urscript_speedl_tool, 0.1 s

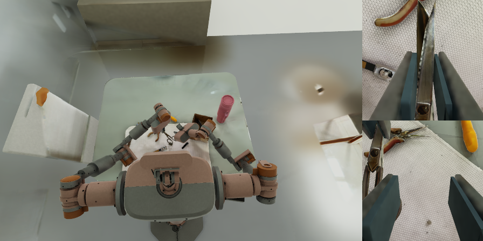R -18 1183 573, -45 77 44, 70 0 72, 33. L -119 1224 597, 1 100 -1, 69 0 72, 10. Camera 1334, 0 88 48, 100 0 0

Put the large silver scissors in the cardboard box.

speedl(in_tool([0.016, -0.038, 0.014, -0.05, 0.00, 0.05]), a=5) # right
rq_move(145) # right
speedl(in_tool([-0.005, 0.044, -0.023, 0.06, 0.01, -0.03]), a=5) # left
rq_move(255) # left
